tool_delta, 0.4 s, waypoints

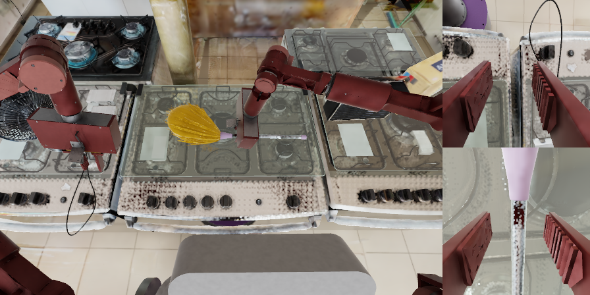R 57 667 395, -14 98 13, 1 -13 99, 41. L -339 535 223, -14 94 -31, -99 -14 3, 31. Camera 756, 0 89 46, 100 0 0

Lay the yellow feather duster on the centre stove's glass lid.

R481480414500500500501 L500500500
